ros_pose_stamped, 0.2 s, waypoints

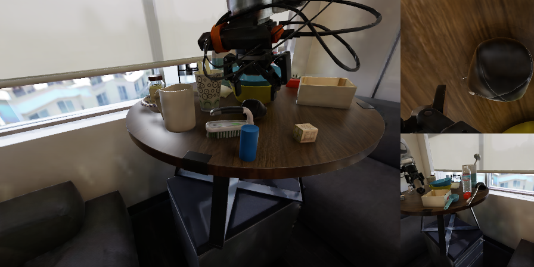R 475 139 60, 5 -25 -97, 97 25 -2, 88. Camera 208 488 191, 73 -49 -47, -58 -81 -6
pose: {position: {x: 0.4748, y: 0.1387, z: 0.0601}, orientation: {x: 0.606, y: 0.785, z: -0.087, w: 0.097}}
gripper: {position: 0.0885}

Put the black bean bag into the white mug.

pose: {position: {x: 0.4753, y: 0.1367, z: 0.0492}, orientation: {x: 0.608, y: 0.779, z: -0.099, w: 0.119}}
